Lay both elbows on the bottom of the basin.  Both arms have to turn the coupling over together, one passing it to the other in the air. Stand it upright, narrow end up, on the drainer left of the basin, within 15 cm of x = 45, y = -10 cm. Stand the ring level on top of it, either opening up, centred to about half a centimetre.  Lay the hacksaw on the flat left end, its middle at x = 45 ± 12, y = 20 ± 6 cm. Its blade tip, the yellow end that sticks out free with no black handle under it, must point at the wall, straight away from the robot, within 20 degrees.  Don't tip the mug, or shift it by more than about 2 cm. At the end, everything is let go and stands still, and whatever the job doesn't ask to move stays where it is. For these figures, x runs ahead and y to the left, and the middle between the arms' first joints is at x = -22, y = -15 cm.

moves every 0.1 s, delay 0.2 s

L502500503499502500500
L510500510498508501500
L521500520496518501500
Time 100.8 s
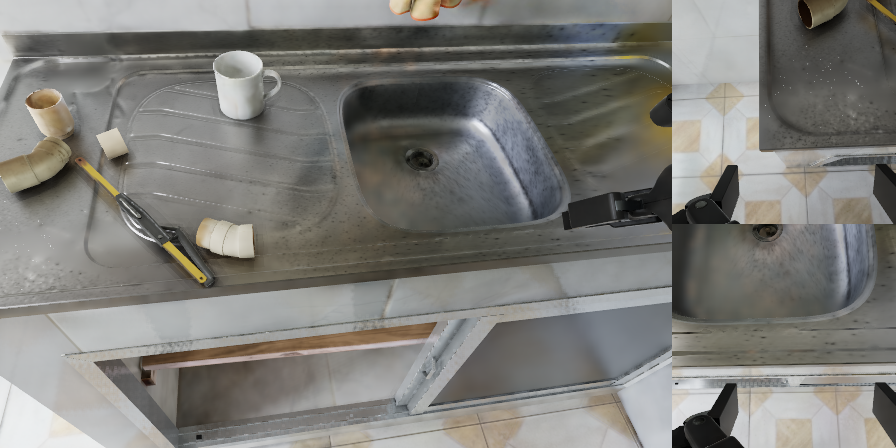C551 R586599342490588547599502516088 L395596310489587548599504514087

L534502530494527502500
L545504539492535503500
L559507544491540504500
L571511547491545504500
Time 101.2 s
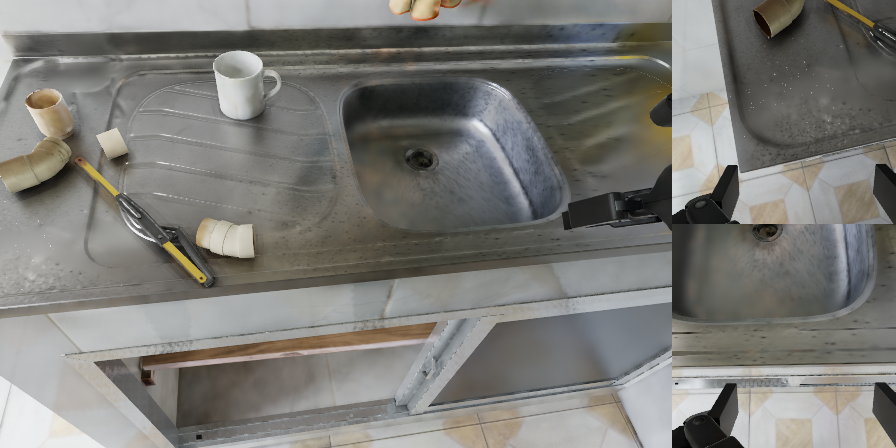C551 R586599342490588547599502516088 L401596317497589545600505496087

L583516545491548505500
L592521542492549505500
L599524534492548505500
L600526526493545504500
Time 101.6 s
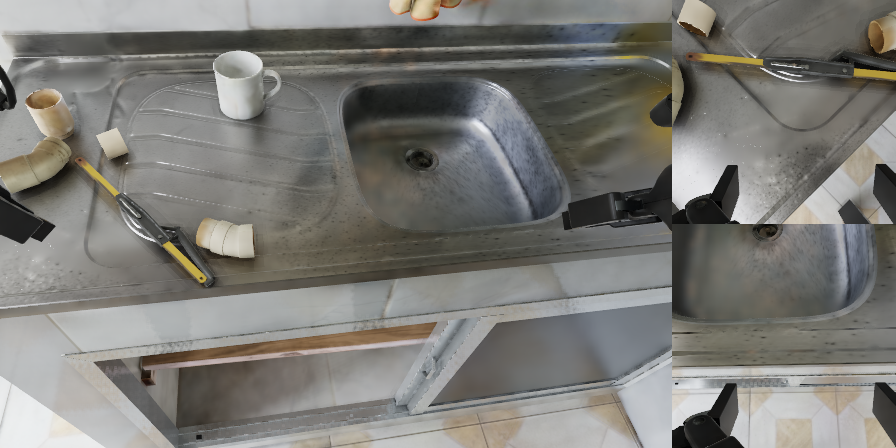C551 R586599342490588547599502516088 L424600334514594531583506444087

L595526516494542504500
L583525508495535504500
L565520502496527503500
L542513500497517502500
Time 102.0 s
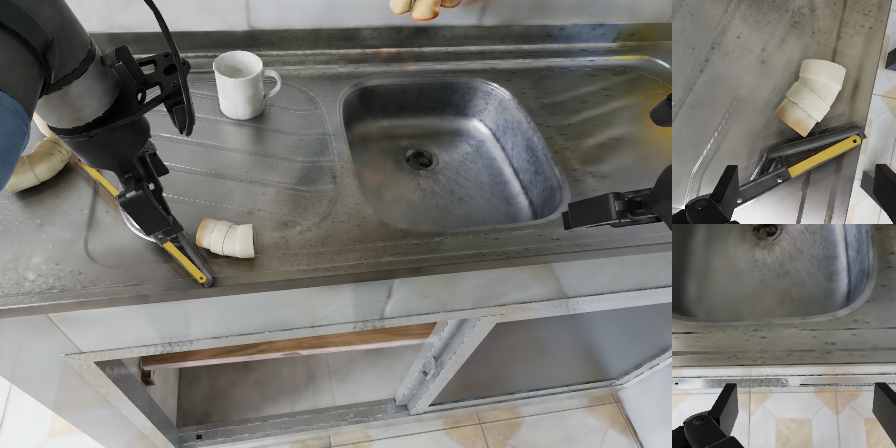C551 R586599342490588547599502516088 L463610346522597510533502406087

L519505500499508501500
L505501500
hold
hold
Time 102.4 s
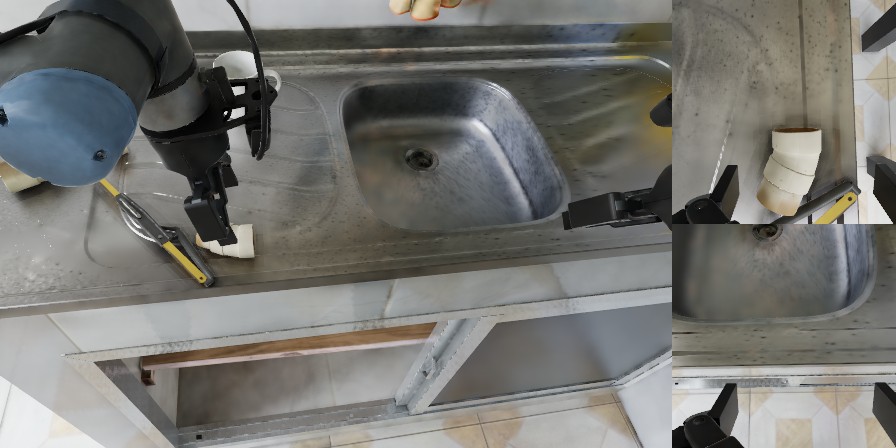C551 R586599342490588547599502516088 L477614347520598502513500401087

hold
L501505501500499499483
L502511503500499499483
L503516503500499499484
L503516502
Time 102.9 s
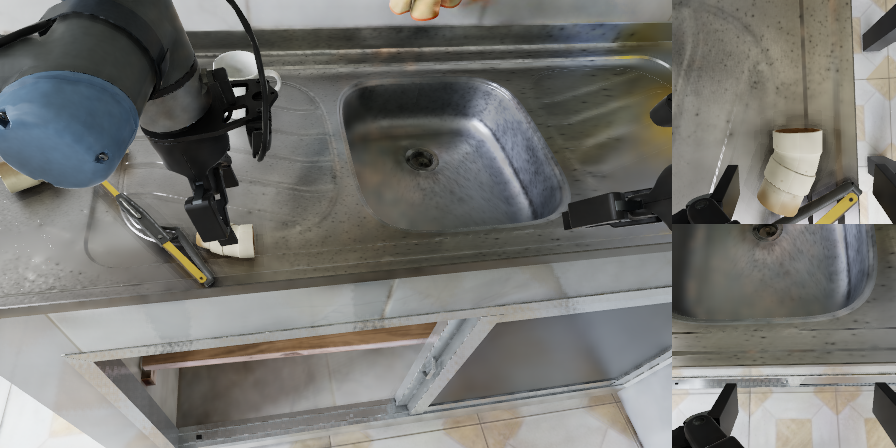C551 R586599342490588547599502516088 L477615347520598503513500401087

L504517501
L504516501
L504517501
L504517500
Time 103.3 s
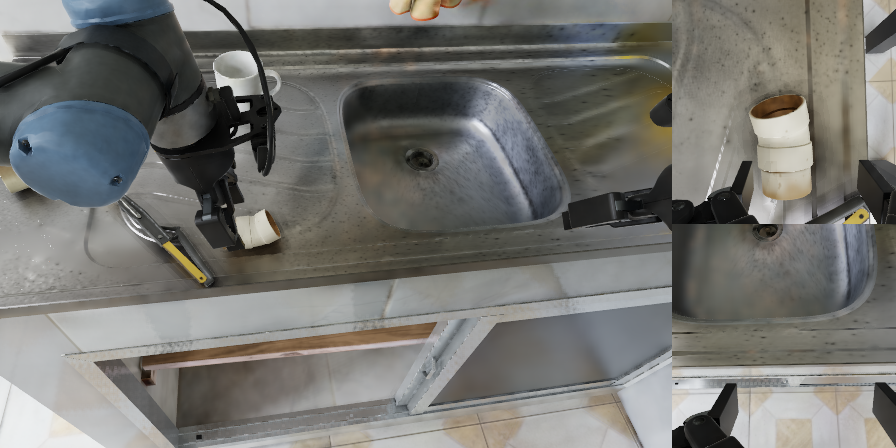C551 R586599342490588547599502516088 L478620348521598503514500401071

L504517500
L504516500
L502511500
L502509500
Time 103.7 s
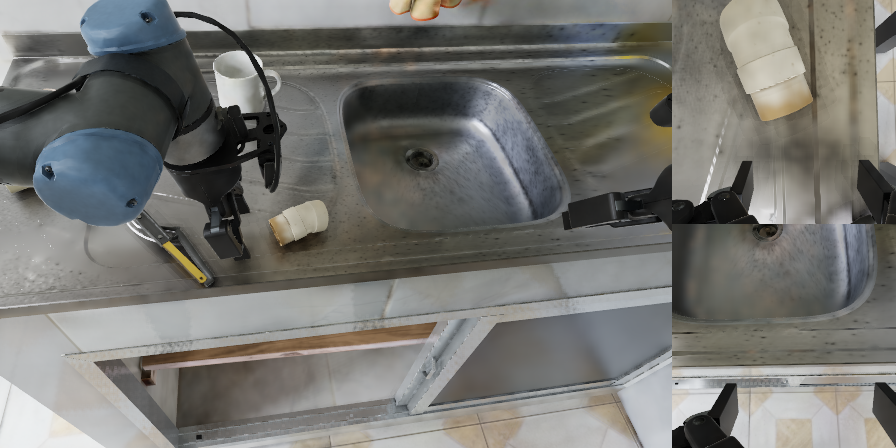C551 R586599342490588547599502516088 L480627348521598503514500401071

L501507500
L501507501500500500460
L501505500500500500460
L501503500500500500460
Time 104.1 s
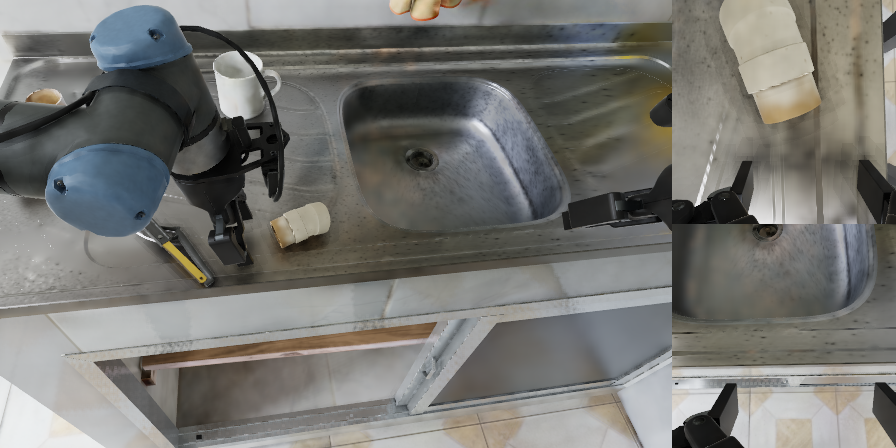C551 R586599342490588547599502516088 L480630348521598503514500401070

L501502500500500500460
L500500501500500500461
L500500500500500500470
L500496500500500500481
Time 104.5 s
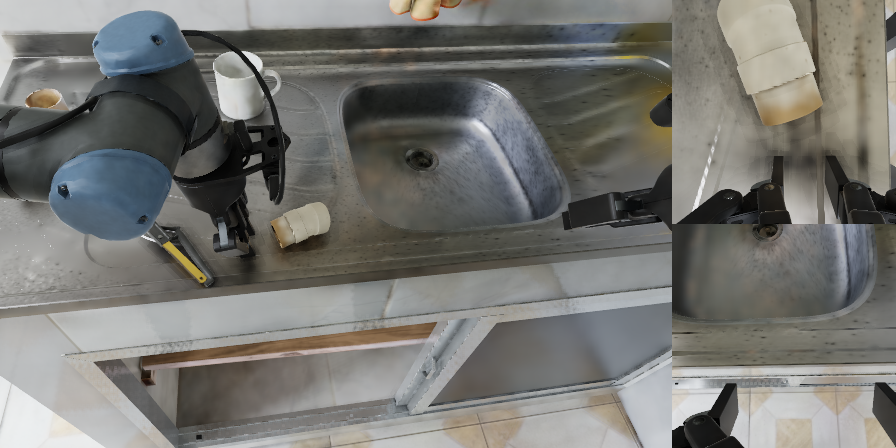C551 R586599342490588547599502516088 L480631348521598503514500401024

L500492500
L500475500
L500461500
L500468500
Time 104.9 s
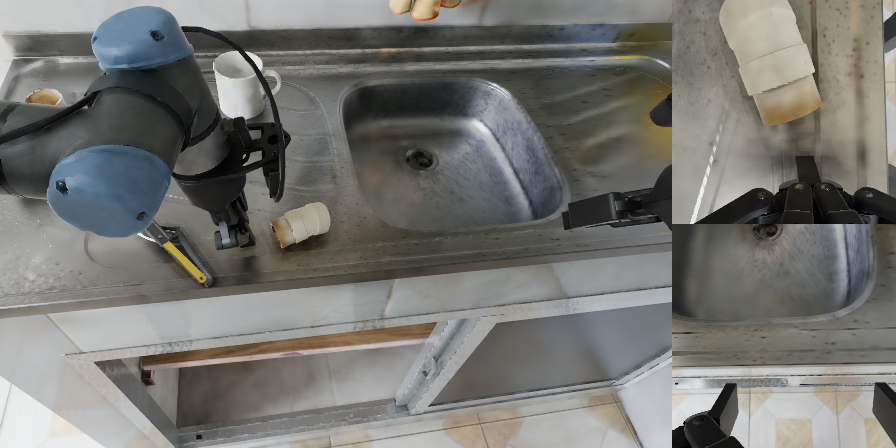C551 R586599342490588547599502516088 L480629348521598503514500401000

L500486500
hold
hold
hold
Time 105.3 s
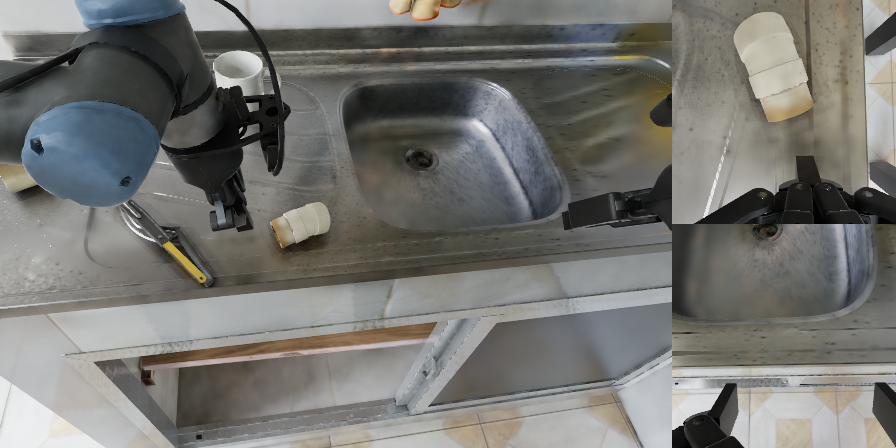C551 R586599342490588547599502516088 L480620348521598503514500401000

L505496502500497500540
L510493504500494500540
L513492505500492501540
L508496504500494501540
L508496504500494500540
